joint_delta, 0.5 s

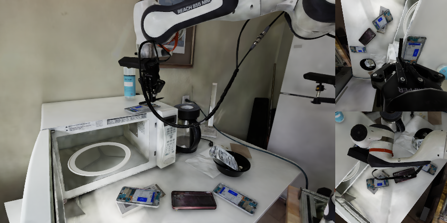R joints -9 18 20 -87 -17 105 105, 658 48 370, 3 -16 -99, 100 -2 3, 10. Camera 197 550 524, 57 -76 -29, -79 -61 4

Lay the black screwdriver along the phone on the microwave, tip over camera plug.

R532634496680480431511490
